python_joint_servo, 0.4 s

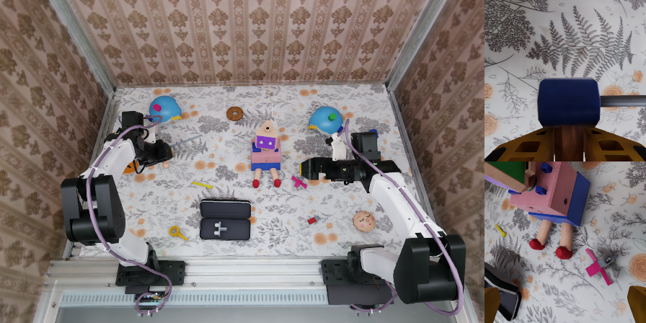R joints 3 68 43 -33 -36 7, 274 -188 147, 39 61 -69, 27 -79 -55, 92. L joints 4 92 61 -37 16 -11, 358 288 94, 37 -24 -90, 16 -93 32, 18. Camera -154 6 958, 49 2 -87, 0 -100 -3
right.servo_j([0.059, 1.179, 0.758, -0.573, -0.629, 0.122])
right.gripper.move(0.092)
left.servo_j([0.072, 1.597, 1.056, -0.640, 0.275, -0.187])
left.gripper.move(0.018)

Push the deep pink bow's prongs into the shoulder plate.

right.servo_j([0.257, 1.282, 0.906, -0.760, -0.286, 0.504])
right.gripper.move(0.033)
left.servo_j([0.103, 1.459, 0.946, -0.492, 0.554, 0.088])
left.gripper.move(0.000)
